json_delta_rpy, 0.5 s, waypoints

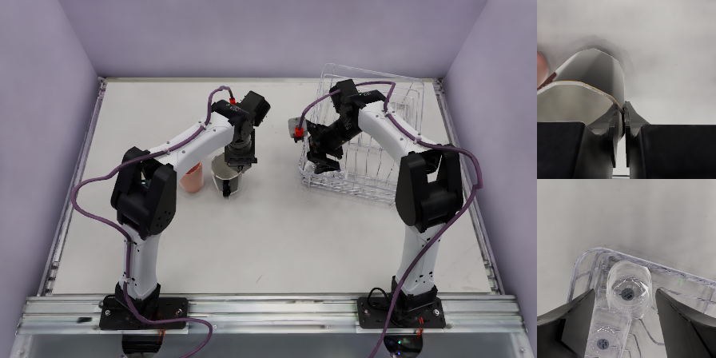R 373 -115 111, -2 59 -81, 100 6 2, 62. L 358 83 100, 30 2 -95, 0 -100 -2, 5. Camera -165 16 968, 49 -1 -87, 0 -100 1

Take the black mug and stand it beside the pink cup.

{"right": {"position": {"x": 3.8, "y": -1.0, "z": -14.7}, "rotation": {"roll": -0.5, "pitch": 1.5, "yaw": -0.5}, "grip": 0.70}, "left": {"position": {"x": 1.8, "y": -1.6, "z": -5.0}, "rotation": {"roll": -0.5, "pitch": -0.4, "yaw": 0.1}, "grip": 0.00}}
